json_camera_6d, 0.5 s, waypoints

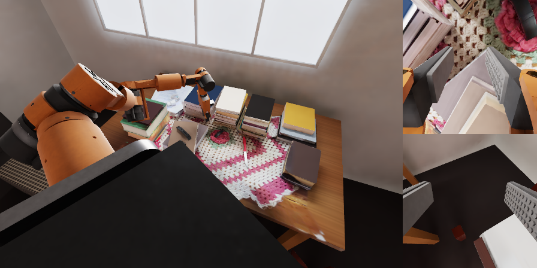R 734 466 586, 58 7 81, 64 58 -50, 73. L 26 -99 1100, 9 50 86, 35 80 -49, 36. Base. Head 50 49. Camera 868, 0 -65 -76
{"right": {"position": [0.734, 0.466, 0.586], "rotation": [0.509, -0.811, -0.289, 0.640, 0.581, -0.504], "gripper": 0.073}, "left": {"position": [0.026, -0.099, 1.100], "rotation": [0.932, -0.347, 0.106, 0.352, 0.796, -0.492], "gripper": 0.036}, "base": [0.000, 0.000, 0.000], "head": [0.875, 0.849]}

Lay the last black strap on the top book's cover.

{"right": {"position": [0.734, 0.466, 0.586], "rotation": [0.511, -0.809, -0.289, 0.638, 0.583, -0.504], "gripper": 0.073}, "left": {"position": [0.093, -0.042, 1.107], "rotation": [0.716, -0.580, 0.389, 0.697, 0.554, -0.456], "gripper": 0.039}, "base": [0.000, 0.000, 0.000], "head": [0.871, 0.850]}
